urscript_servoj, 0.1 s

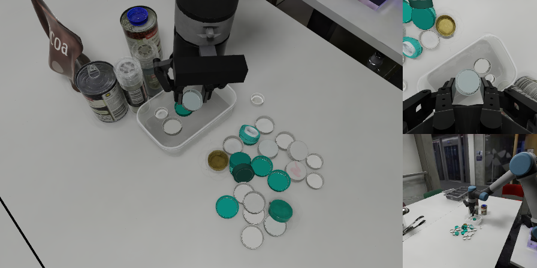R joints -186 -64 105 -138 -94 -63, 616 56 102, 10 -7 -99, 83 -54 12, 36. Camera 808 298 547, -30 -34 -89, -74 67 -1
servoj([-3.2442, -1.1156, 1.8397, -2.4064, -1.6327, -1.1006])
rq_move(147)

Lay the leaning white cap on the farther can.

servoj([-3.2501, -1.1146, 1.8259, -2.3809, -1.6282, -1.1166])
rq_move(255)
